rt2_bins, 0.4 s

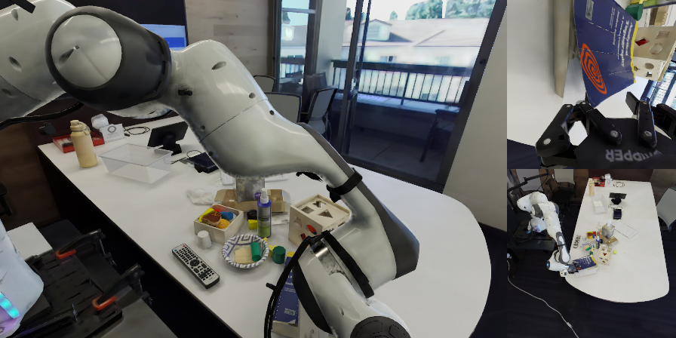R 494 -487 99, 67 30 -68, 57 38 73, 66. Camera 32 -597 640, 70 58 -43, 63 -77 -1

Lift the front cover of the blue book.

0 117 159 158 93 144 156 61
